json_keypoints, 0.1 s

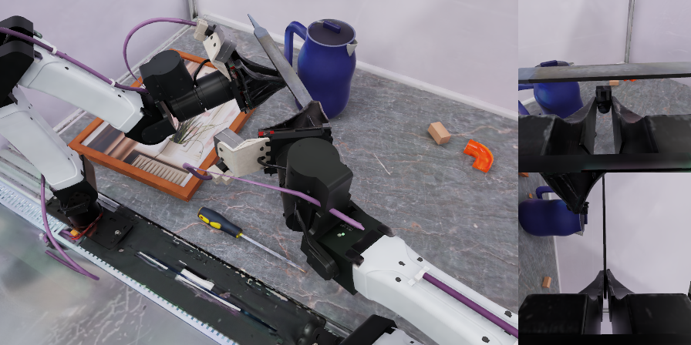R 225 -70 301, 82 57 0, -1 1 100, 4. L 324 35 255, 74 -63 25, -65 -76 -1, 19. Camera -205 -227 716, 54 31 -78, 50 -87 0
{"right": {"points": [126.8, -138.9, 300.6, 225.3, -70.2, 289.1, 225.1, -70.1, 312.9]}, "left": {"points": [235.3, 110.3, 224.9, 311.1, 20.1, 254.7, 336.2, 49.5, 255.0]}}

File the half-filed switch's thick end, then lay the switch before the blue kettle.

{"right": {"points": [126.8, -138.9, 300.7, 225.2, -70.2, 291.1, 225.1, -70.1, 311.1]}, "left": {"points": [235.2, 113.1, 231.8, 317.3, 32.7, 267.8, 330.0, 48.2, 267.7]}}
